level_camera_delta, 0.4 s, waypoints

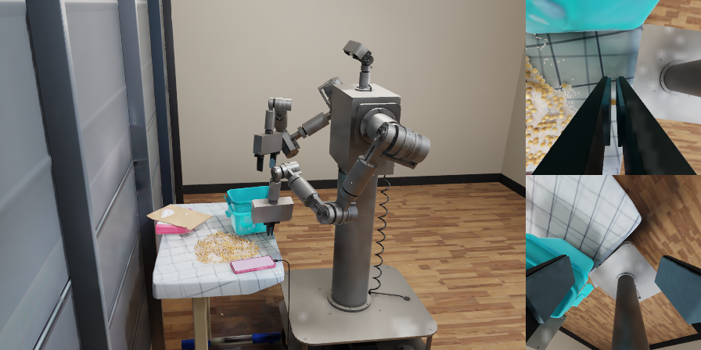R 15 681 1973, -8 99 -9, 61 12 78, 82. L 26 842 1662, -8 96 28, 97 1 24, 4. Camera 885, 0 34 94, 100 0 0

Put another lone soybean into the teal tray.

R500500497500500500500 L488422496511505505496
